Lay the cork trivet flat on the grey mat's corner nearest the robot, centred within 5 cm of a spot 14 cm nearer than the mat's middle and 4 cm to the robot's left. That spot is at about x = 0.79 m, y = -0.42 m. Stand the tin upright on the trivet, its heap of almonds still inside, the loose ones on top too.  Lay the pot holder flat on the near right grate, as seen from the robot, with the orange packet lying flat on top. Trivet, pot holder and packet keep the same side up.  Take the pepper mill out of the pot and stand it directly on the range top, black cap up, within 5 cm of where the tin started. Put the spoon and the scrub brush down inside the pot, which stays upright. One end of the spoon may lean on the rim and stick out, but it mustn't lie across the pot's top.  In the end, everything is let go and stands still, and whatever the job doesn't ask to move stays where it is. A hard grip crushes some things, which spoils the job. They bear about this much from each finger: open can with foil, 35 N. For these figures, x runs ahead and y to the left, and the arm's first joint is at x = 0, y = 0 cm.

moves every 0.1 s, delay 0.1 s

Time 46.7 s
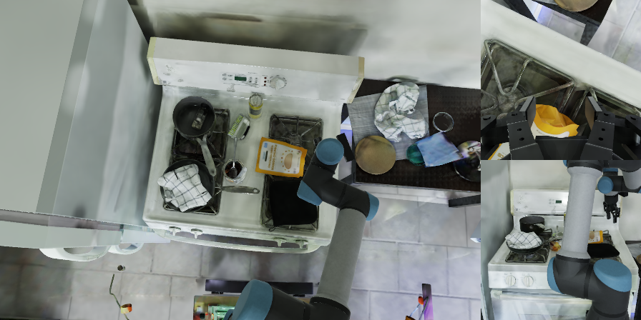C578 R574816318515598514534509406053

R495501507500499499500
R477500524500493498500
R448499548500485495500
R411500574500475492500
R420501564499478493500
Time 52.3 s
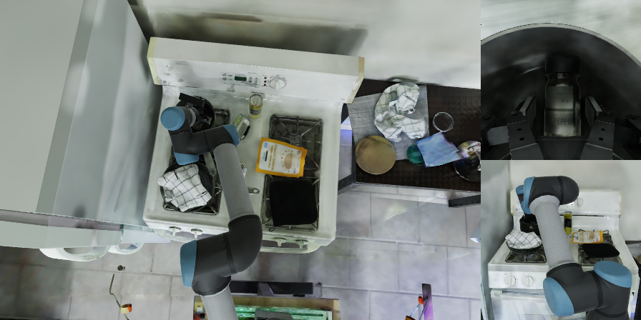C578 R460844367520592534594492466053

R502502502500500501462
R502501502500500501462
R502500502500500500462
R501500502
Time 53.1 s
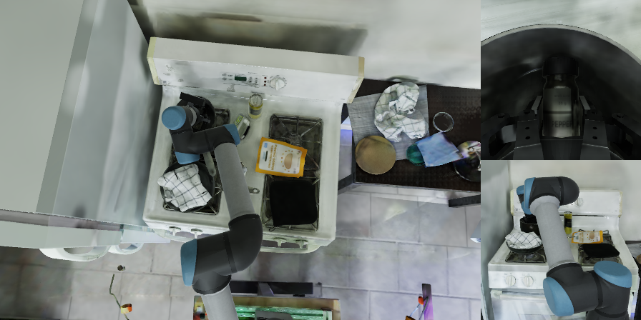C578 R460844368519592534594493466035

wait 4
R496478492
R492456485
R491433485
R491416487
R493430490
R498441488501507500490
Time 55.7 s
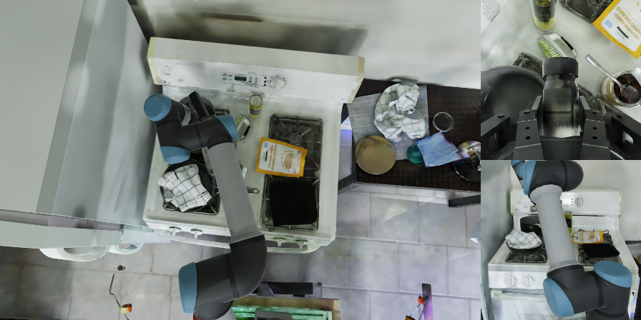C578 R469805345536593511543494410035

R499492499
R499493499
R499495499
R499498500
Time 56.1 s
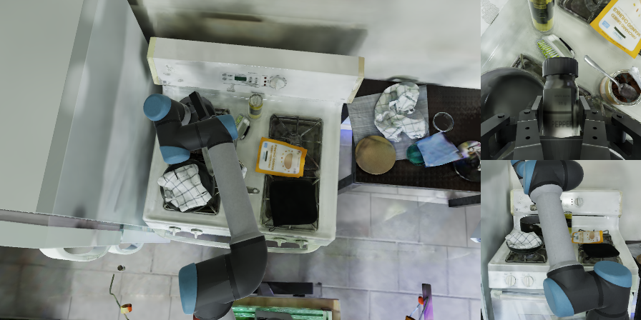C578 R469803345536593511542495409035

hold
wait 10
R505503499500502500490
R520506496500508501490
R542511491500517502490
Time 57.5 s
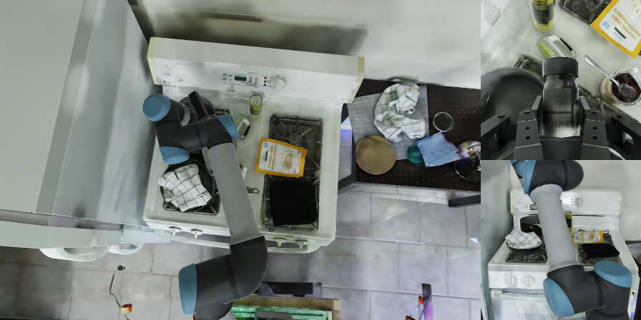C578 R469803345536593512542495409035

R569516484500527504490
R595521473501538505490
R616526460501547505490
R596520465501539504490
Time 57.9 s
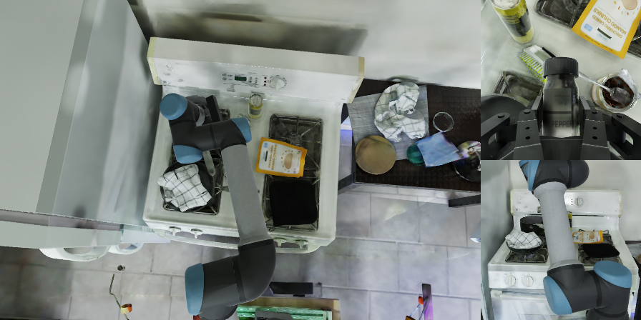C578 R483807341535593505524496403035

R604524453501545504490
R609528439501551504490
R587522448501541503490
R594527434500548503490
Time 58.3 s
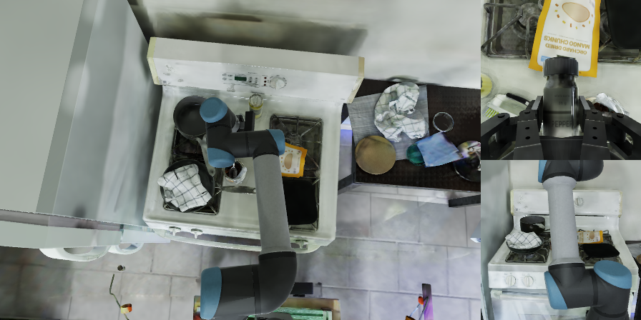C578 R511815329531595491482496402035

R594530421500552502490
R574524434500542501490
R575526422499546501490
R569528415499548500490
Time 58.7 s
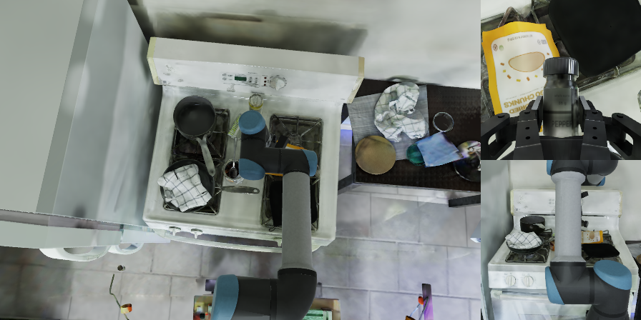C578 R531822313524595480447495415035

R565529408498550500490
R557528409498548499490
R545525419498542499490
R532518437498532499490
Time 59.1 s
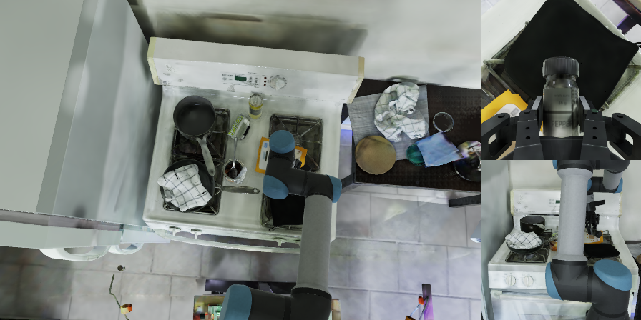C578 R546829292514595471418494443035

R520511458499521500490
R511506475499513500490
R506502487500507500490
R504500494500504500490
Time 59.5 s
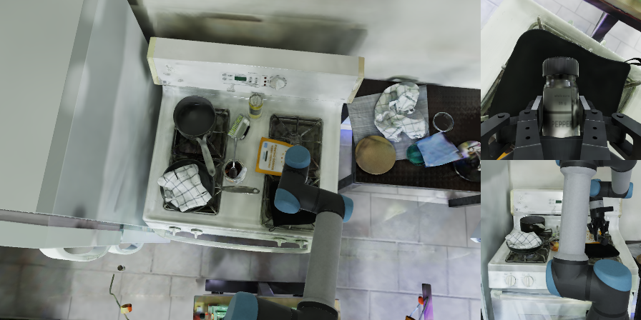C578 R550832282509594467410494457035

R503499497
R502498498
R502498499
R501498499
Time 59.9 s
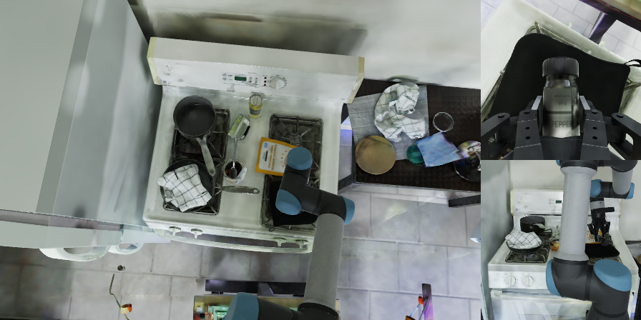C578 R551832282509594467409494459035

hold
hold
hold
hold
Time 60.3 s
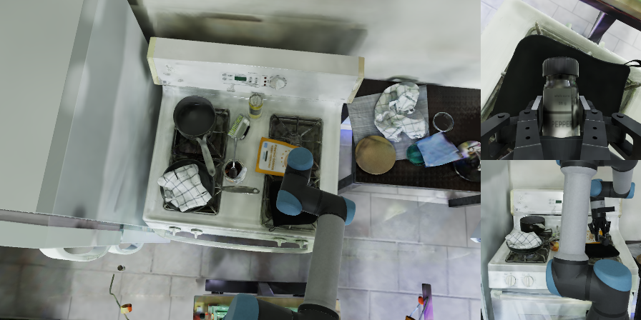C578 R551832281508594468409494459035

hold
R500506501499500500490
R501512502497500499490
R502518502496500499490
R502522503495499499490
R502524503495499499490
R501520503496499499490
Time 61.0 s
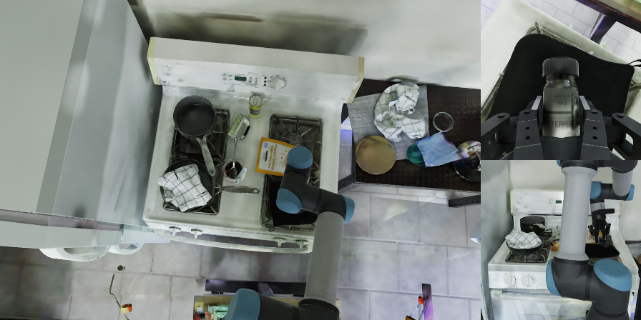C578 R552836281509593464409493459035

R501515503497500499490
R500511503
R500510503
R500510503
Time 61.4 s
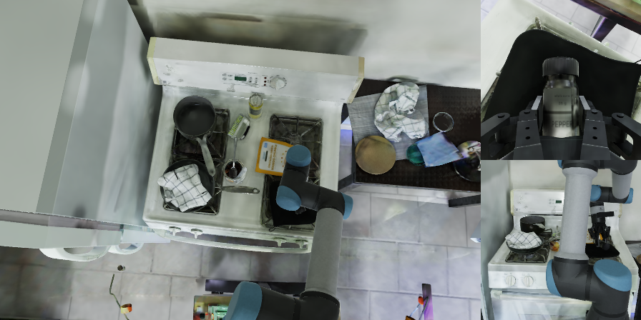C578 R552839282509592462409493460035

R500509503
R500508502
R499506502500499500519
R499505501500499500519
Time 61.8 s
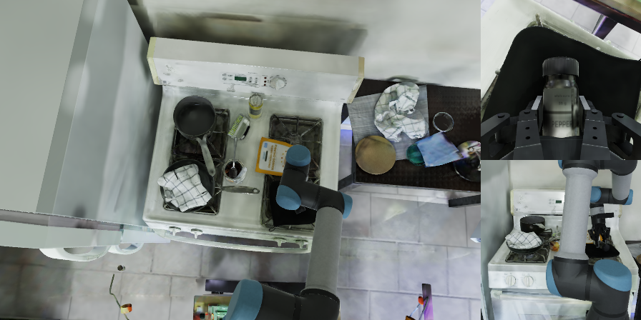C578 R552841282510592462409493460035

R499504501500499500519
R499503501500499500519
R499503501500500500515
R499502500
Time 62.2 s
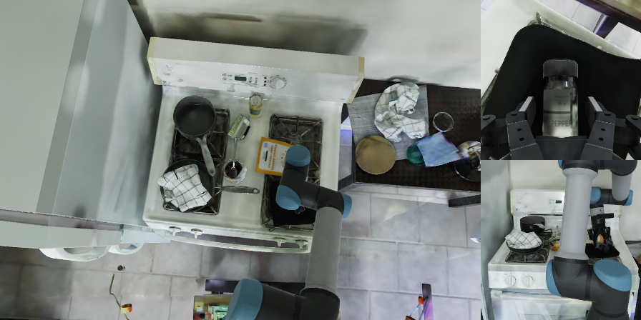C578 R552841282510592462409493459053

hold
hold
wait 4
R498479509
R496458517
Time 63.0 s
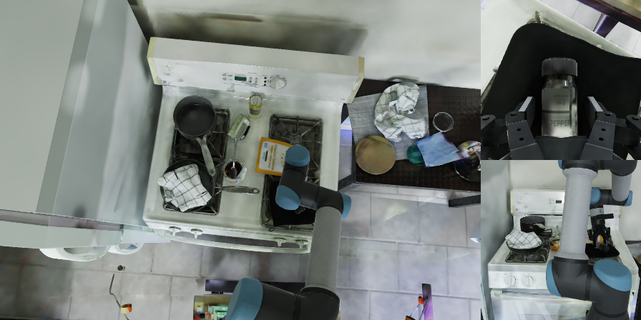C578 R552842282510592462409493460054

R490444533500500500478
R484435546500500499478
R486448540500499499478
R489464530
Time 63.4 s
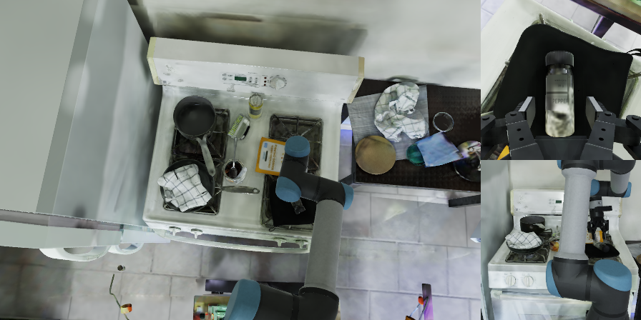C578 R549829290510592462409493460042

R493479518500499500490
R496489509
R498495504
R499498502
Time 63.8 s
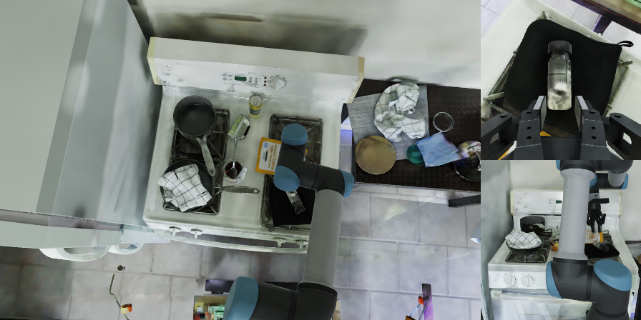C578 R548824294510592462409493459032

hold
hold
R501501499
R501501499
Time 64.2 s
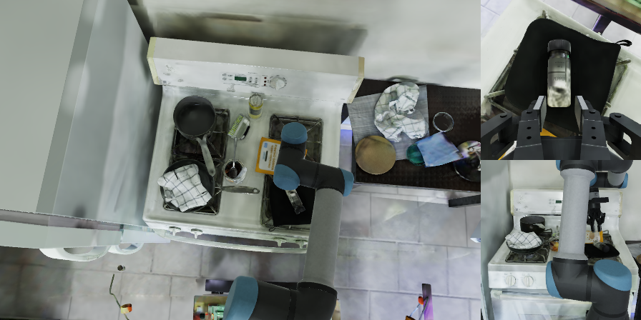C578 R547824295510592462409493459032

R501501499
R501501499
hold
R498500504500501500500
R492498516501504499500
R481495534502508498500
R466492554504512498500
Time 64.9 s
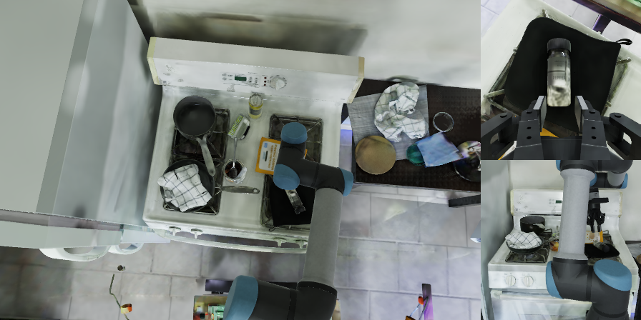C578 R547824296510592462409493460032

R450490572505516497500
R434489585506520497500
R419490590506522497500
R408492590505524498500
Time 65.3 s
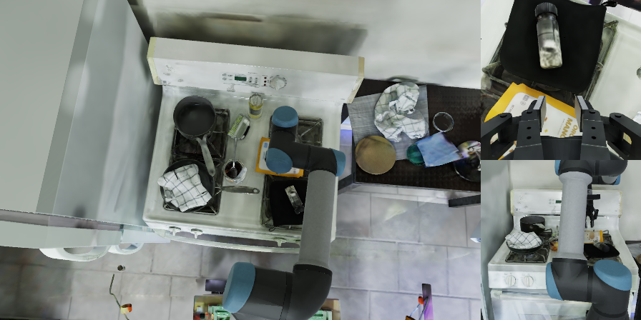C578 R535821314507593465404497473032

R425495567504519498500
R421497560503518499500
R421498552503518499500
R420500547502518499500
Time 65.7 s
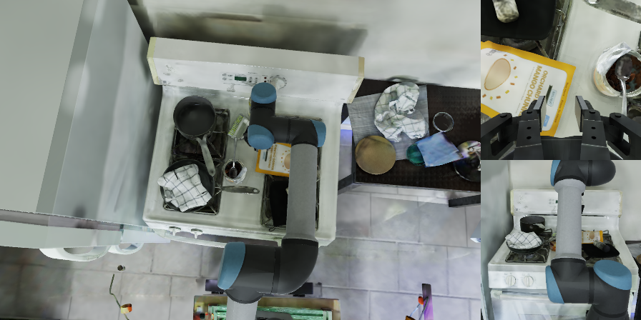C578 R518820330503594467401499488032

R425500539502516499500
R439501528501513499500
R458501518501508500500
R474501510500505500500
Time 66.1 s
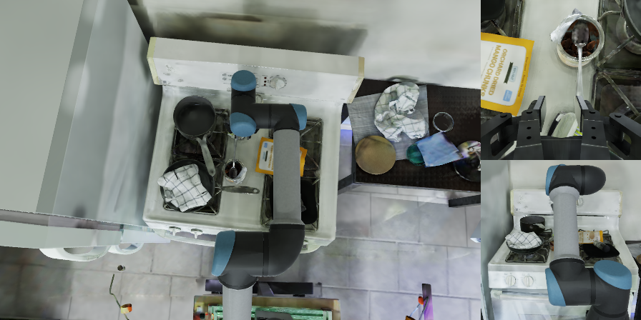C578 R501820340499595469400500501032

R486500505
R492500502
R495500500
R497500500
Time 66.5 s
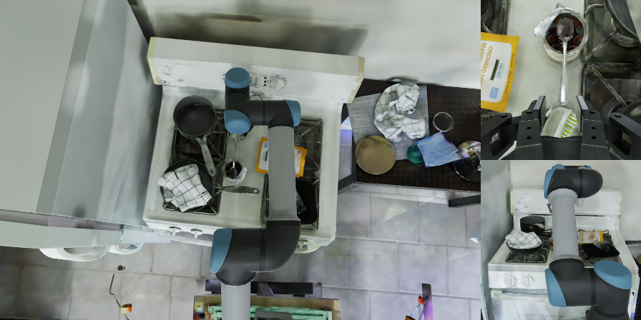C578 R496820342498595469400500505032

R497500500
hold
hold
hold
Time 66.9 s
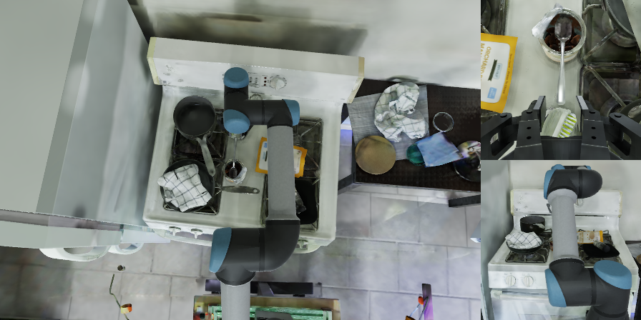C578 R496820342498595469400500505032

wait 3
R501505497
R500511495500501500500
R500516493500502500500
R500514493
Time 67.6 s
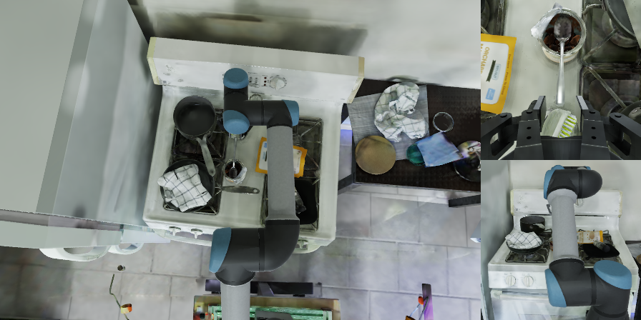C578 R495822341498595468400500505032

R500515492501503500500
R500516492
R500518492
R500515493501502500500
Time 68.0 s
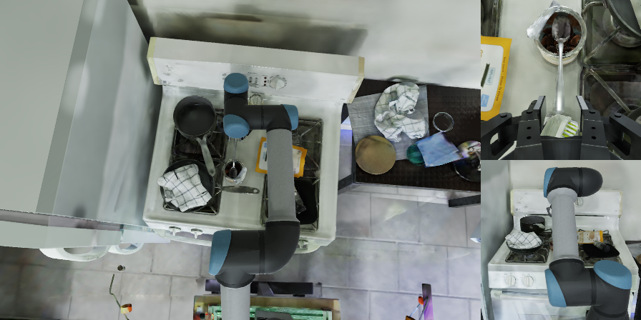C578 R495827339498595468400500507032

R500516493
R500516493
R500513494
R500511495
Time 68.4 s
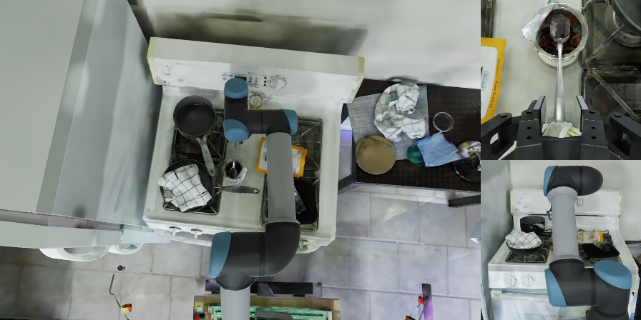C578 R495831337497595469400500508032

R500509496
R501506497
R501504498
R501502499500501500468
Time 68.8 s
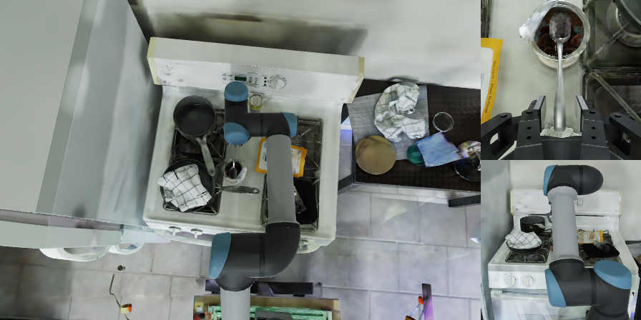C578 R495834336497595469400500508032

R501500499500501500468
R501498500501501500468
hold
R501498500501500500480
